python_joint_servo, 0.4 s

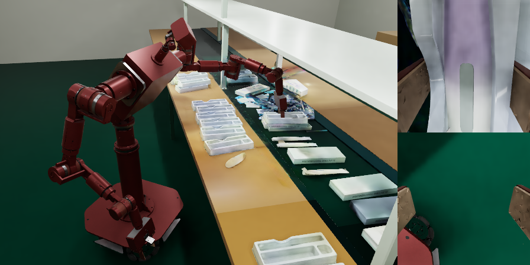R joints 118 -77 -86 -76 18 54 -9, 380 -401 -287, 22 2 -98, -1 -100 -2, 74. L joints -32 46 5 -55 -84 69 -39, 756 619 49, 18 8 -98, 44 -90 0, 50. Base. Head 52 65. Camera 1000 -1186 854, -37 80 -47, 91 42 0
right.servo_j([2.065, -1.338, -1.497, -1.334, 0.321, 0.941, -0.154])
right.gripper.move(0.074)
left.servo_j([-0.565, 0.802, 0.090, -0.958, -1.473, 1.205, -0.683])
left.gripper.move(0.050)
base.move(0.000, 0.000, 0.000)
head.move(0.915, 1.137)

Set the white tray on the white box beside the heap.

left.servo_j([-0.564, 0.802, 0.090, -0.958, -1.473, 1.203, -0.675])
left.gripper.move(0.066)
